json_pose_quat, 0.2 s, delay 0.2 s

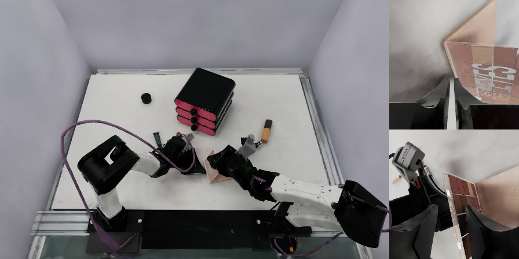R 212 -58 106, 78 41 -47, -7 -69 -72, 34. L 203 -15 16, 23 -74 -63, -7 -66 75, 8. Camera -163 1 959, 51 2 -86, 1 -100 -2
{"right": {"position": [0.212, -0.058, 0.106], "rotation": [0.339, -0.834, 0.201, -0.386], "gripper": 0.034}, "left": {"position": [0.203, -0.015, 0.016], "rotation": [0.413, 0.903, 0.015, 0.120], "gripper": 0.008}}

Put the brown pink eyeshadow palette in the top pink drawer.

{"right": {"position": [0.211, -0.085, 0.076], "rotation": [0.266, -0.859, 0.179, -0.399], "gripper": 0.000}, "left": {"position": [0.201, -0.015, 0.016], "rotation": [0.413, 0.903, 0.018, 0.117], "gripper": 0.009}}
